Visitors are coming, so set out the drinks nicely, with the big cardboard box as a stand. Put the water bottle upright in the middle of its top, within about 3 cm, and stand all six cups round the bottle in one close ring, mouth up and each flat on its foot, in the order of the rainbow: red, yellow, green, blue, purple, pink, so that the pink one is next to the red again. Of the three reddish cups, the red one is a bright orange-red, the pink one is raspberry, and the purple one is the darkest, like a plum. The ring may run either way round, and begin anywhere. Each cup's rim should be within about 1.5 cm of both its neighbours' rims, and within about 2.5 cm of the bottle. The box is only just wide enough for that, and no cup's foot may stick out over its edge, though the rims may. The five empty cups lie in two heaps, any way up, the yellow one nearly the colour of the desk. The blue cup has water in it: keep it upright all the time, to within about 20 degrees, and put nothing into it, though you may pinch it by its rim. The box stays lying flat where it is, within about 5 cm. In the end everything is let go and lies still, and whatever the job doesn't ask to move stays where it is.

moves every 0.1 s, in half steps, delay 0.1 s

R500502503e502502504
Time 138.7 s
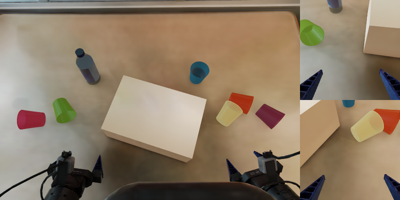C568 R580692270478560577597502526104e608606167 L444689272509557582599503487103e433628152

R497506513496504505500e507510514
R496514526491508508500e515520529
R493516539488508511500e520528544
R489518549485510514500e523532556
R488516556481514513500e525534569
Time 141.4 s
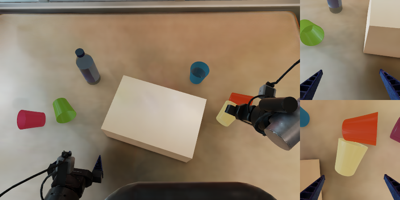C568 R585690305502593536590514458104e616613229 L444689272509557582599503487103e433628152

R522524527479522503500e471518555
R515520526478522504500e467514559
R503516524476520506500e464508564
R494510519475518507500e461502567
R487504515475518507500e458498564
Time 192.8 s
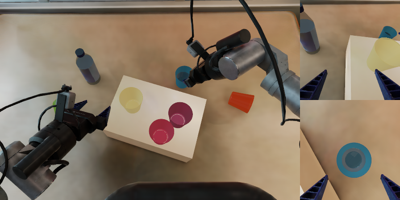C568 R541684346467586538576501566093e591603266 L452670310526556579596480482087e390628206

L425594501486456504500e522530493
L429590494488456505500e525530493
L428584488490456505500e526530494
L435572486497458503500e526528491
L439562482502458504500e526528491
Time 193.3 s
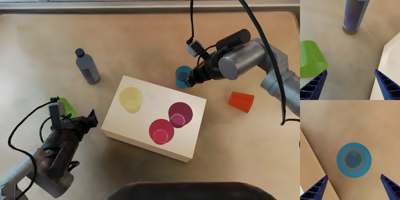C568 R541684346467586538576501566093e591603266 L433690309491560579596482524087e396635204

L450554475503462505500e528526492
L457542476506466505500e526524494
L466532478507470504500e524522494
L474522481510476504500e522518496
L482514484513480503500e520516496
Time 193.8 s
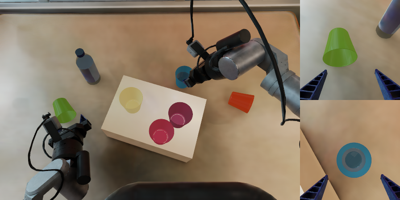C568 R541684346467586538576501566093e591603266 L423697304468553578587482547087e402640202

L487510484511482502500e520514496
L493506486509486502500e515512497
L497502492507492501500e510508498
L498502496504496501500e507504498
L498502496e503502500
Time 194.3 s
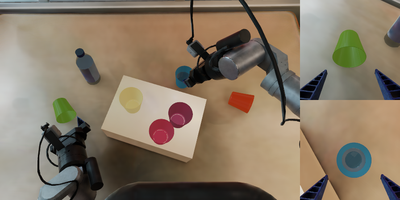C568 R541684346467586538576501566093e591603266 L421698302459546579581479554087e405643201

L498502496
hold
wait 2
R497510503
R493522508
R491528508
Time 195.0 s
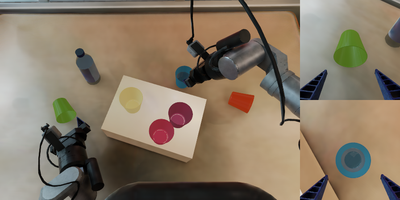C568 R541686347467586538576501565093e590604266 L421698301459546578581480555087e406643201

R492528509
R492528509501500498500
R491528508
R491528508
R491528508
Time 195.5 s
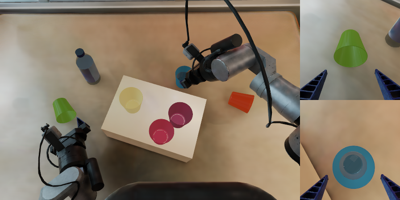C568 R539693350467586538576500566093e585608267 L421698301459546578581480555087e405643201

R493520505
R493518505
R491522511
R487526509
R490524512
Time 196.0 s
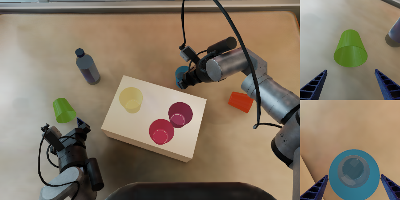C568 R537699351467586538575500566093e579611269 L421698301459546578581480555087e405643201

R490524512
R492516509
R495506506500502500460
R496498505500500500460
R495498503500500500460
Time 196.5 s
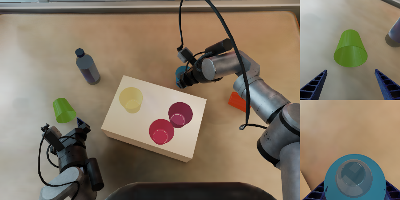C568 R536703353468587538576500565077e574614269 L421698301459546578581480555087e405643201

R496498502500500500460
R494498500502500501460
R494498500502500501460
R499486502
R502476501
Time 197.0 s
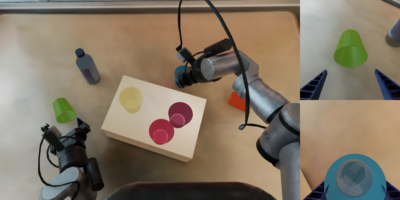C568 R536702353468587538576500565077e575613270 L421698301459546578581480555087e405643201

R500468503
R497468500
R497468500
R497468500
R499468502
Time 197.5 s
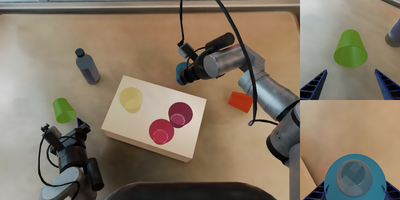C568 R536694353468587538576500565077e578610270 L421698301459546578581480555087e405643201

R497476503
R497486503
R497494500
hold
hold
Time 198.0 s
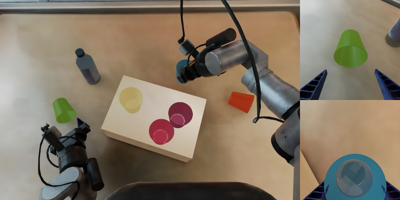C568 R536692353467587538576500565077e580608270 L421698301459546578581480555087e405643201

hold
hold
R497496500e500498500
R492486501e502492501
R483474496499502502490e505486504
R474462493e507480504
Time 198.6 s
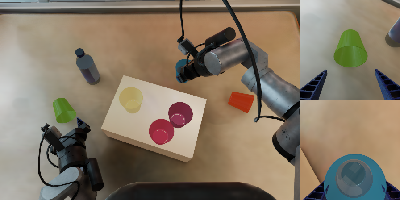C568 R534689353467587538577501564077e581606270 L421698301459546578581480555087e405643201

R468454488499504502490e509474505
R463444481497506503490e512468505
R461440474499506502490e513464503
R462438470499506502490e513462503
R463438463497506500490e511458502
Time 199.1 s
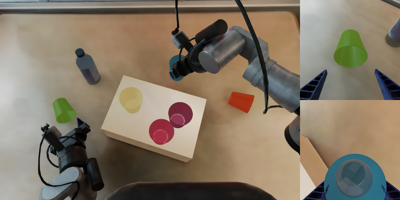C568 R525673346469587538582504557077e584597271 L421698301459546578581480555087e405643201

R470438458498508499490e513456500
R474440454500510497490e515456497
R481444452500510497490e514458496
R484448449501510498490e515458495
R492452448503512497490e515460492
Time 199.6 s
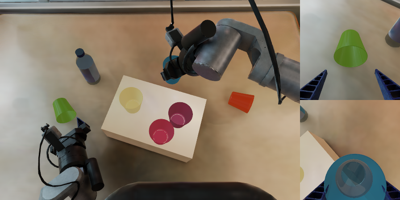C568 R520660336474587541588504548077e587587270 L421698301459546578581480555087e405643201

R495460448503510497490e512462492
R498464453503510497490e512466492
R504470459503510497490e511470491
R504474464504508498490e511474491
R506480471504508498490e509480492
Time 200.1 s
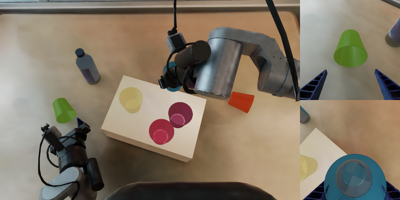C568 R521650323481587546593501537077e590579268 L421698301459546578581480555087e405643201

R504486477504506498490e505486494
R502492486e503490497
R502498494e501496498
hold
hold
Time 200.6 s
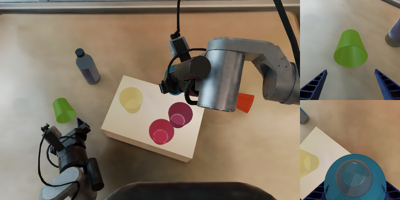C568 R521649321482586548594500535077e591577267 L421698301459546578581480555087e405643202

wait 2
R500512500 L496504507500500500516
R500524500 L493508515500500500516
R497532497 L490510521500500500508
R495532496 L490510521
R497532497 L491508519
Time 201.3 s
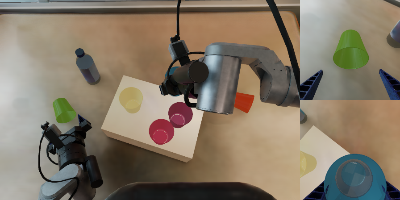C568 R521654321483586548594499535077e591579268 L419700304459547578581480555102e406643203

R497532497 L491508519
R497532497 L493510520
R498530499 L493510520
R498522499 L495506515
R498522499 L493506515502500501495
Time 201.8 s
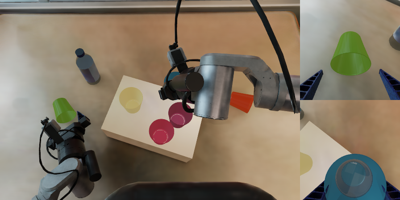C568 R521661321483586548594499535077e591583268 L417702308459547578581480555102e406644206

R498528499 L493508518503500500495
R498532496 L491508519
R497530497 L491508519
R497530497 L490510521
R498532499 L490510521
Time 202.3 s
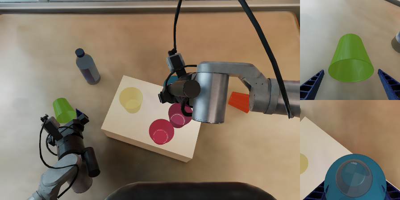C568 R521668321483586548593499535077e590586269 L415705312459546579581479554098e406644209

R498532499 L491508519
R498526499 L494508516
R497514497497500500514 L496504510500500500460
R497506497497500500512 L499500504498500499460
R497502500500500500510 L502500504500500500460
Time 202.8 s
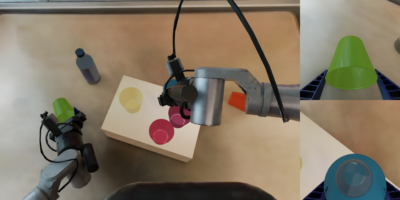C568 R521672321483587547594500535088e590589269 L414707315459546579581480555078e407644211

L500500503500500500460
L502500501500500500460
L500498503500500500460
R501488496 L500490503
R502478494 L502480501
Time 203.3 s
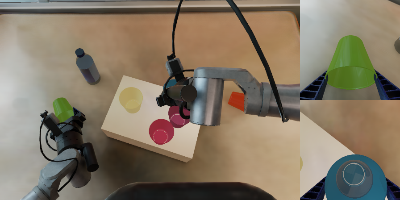C568 R521672320482587547593500536088e590588269 L414706315459546578581480555078e407644211

R504470495 L499474502
R504470495 L500474500
R504468495 L498476499
R504468495 L500476500
R504470495 L498476499
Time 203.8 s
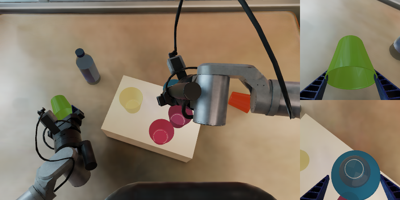C568 R521665319483587547594500535088e591584268 L414700315459546579581480555078e405643211

R504470495 L498476499
R504478498 L498484499
R503484500 L498488499
R504488498 L498490499
R503490500 L498494499
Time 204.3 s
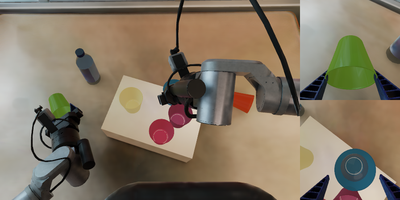C568 R522660317482587547594500535088e592582267 L414695315459546579581480554078e403642211

R502496501
hold
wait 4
R502498504499502502500e501502498
R502498513498508506500e504510498
R506498521495518512500e508520497
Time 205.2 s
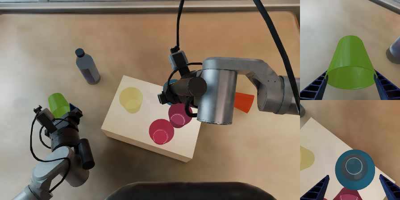C568 R522659319482586547594501534088e593583267 L414695315459546579581480555078e403641211

R508498531493528518500e510530495
R514500541490536523500e511538494
R525502545485544529500e515546489
R539506550483552532500e516552485
R553512551480558535500e517558480
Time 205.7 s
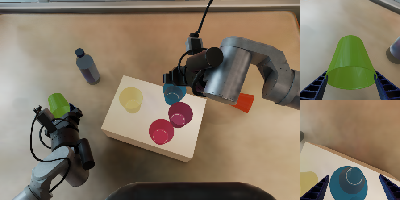C568 R529659331478587545596528492088e597594263 L414695315459546579581480555078e403641211

R573522547476562537500e519560474
R591530542473568540500e522562469
R609540530472570542500e523560461
R623550517470572540500e524558457
R636560501469574539500e522556453
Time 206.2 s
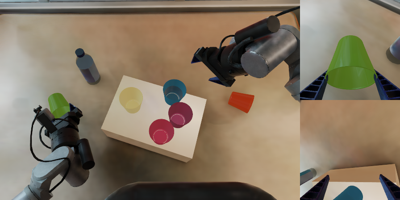C568 R553667338473588539563546437088e602607256 L414695315459546579581480555078e403641211

R639566486469574539500e520552449
R642570470469572539500e520546446
R636570453471568536500e519540445
R628568444474566533500e519536445
R613562439478558529500e515530449
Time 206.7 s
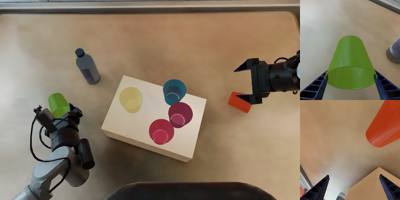C568 R590685328467588535491533406088e607618242 L414695315459546579581480555078e403641211

R598552439482550524500e512522455
R577542445485540521500e509516463
R555532455488530516500e507512474
R531518474494518510500e504508483
R510508488497506503500e501504493
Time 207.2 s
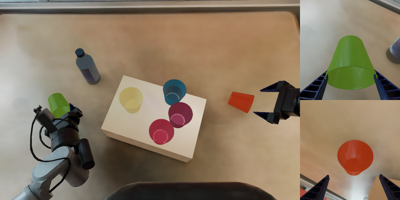C568 R606693318465587535462521410088e610622234 L414695315459546579581480555078e403641211

hold
hold
hold
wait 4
L515476507494492489490
L531452513487486478490
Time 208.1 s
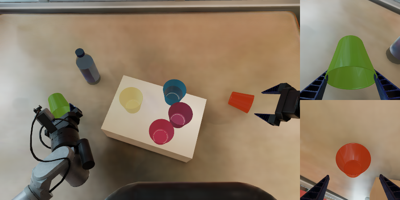C568 R606693317465587535462521410088e610622233 L415693315458552574578479559078e405642215

L558430531491484471490
L566434531488482471490
L576434534486484470490
L578436535486484470490
L581438538489482470490
